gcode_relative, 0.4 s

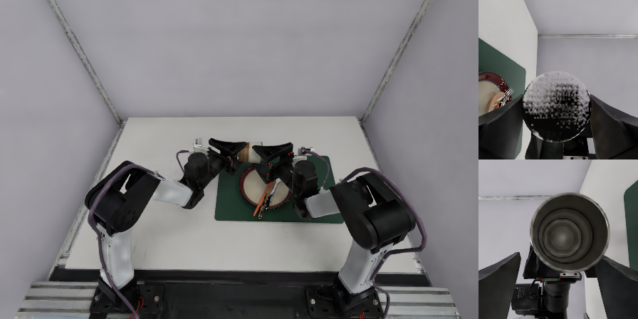R 399 -73 163, 83 55 -4, -3 -2 -100, 87. L 435 -16 151, 84 -54 -6, 3 -5 100, 69. Camera -114 -34 796, 62 3 -78, 2 -100 -2

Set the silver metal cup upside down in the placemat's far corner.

T1 G91 G1 X-5.4 Y-40.5 Z-11.9 A-6.9 B2.2 C5.3 S68.4
T2 G91 G1 X11.9 Y8.4 Z-6.4 A12.0 B-1.9 C-2.3 S52.1
